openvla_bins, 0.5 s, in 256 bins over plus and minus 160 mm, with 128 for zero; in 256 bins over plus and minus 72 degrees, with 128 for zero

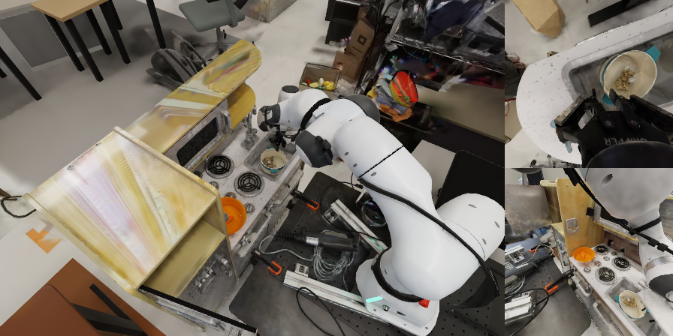R 135 -101 1315, -3 60 80, -81 45 -37, 38. Camera 1027, 0 -57 -82

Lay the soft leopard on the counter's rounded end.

117 130 115 126 157 171 159
